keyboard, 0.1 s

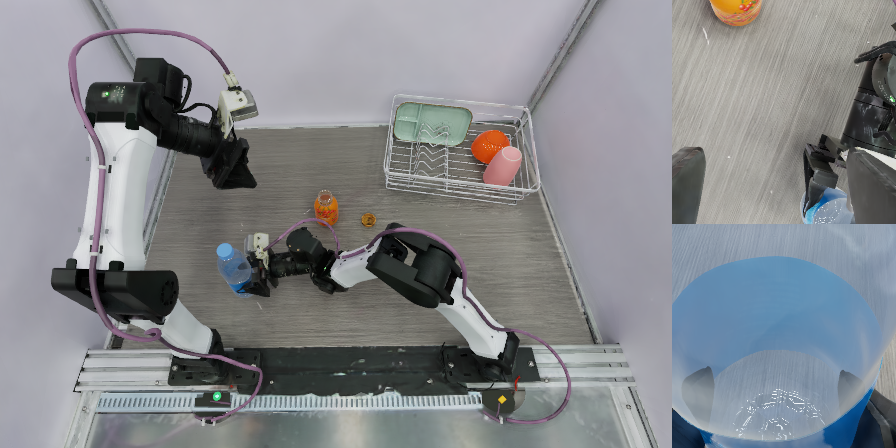R -245 784 307, -99 10 -11, -11 1 99, 54. L -180 519 425, 71 66 25, 39 -8 -92, 61. Camera 852, -2 87 50, 100 2 0

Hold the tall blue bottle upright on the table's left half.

R> r1 z33 L> w1
